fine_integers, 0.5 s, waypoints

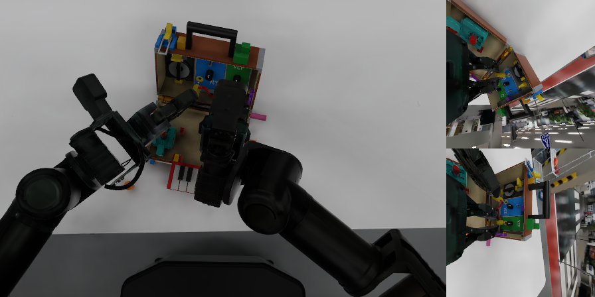R 536 -28 75, 69 -12 -72, -18 -98 0, 15. L 542 55 78, 60 -54 -59, 26 -56 78, 15. Camera 303 -1 843, 17 -1 -98, 2 -100 2
53625,-2753,7462,28367,-2499,11531,1497,54231,5545,7827,21677,6560,5965,1487

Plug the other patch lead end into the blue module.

53562,-2780,7550,28321,-2436,11553,0,54234,5539,7811,21694,6545,5942,0
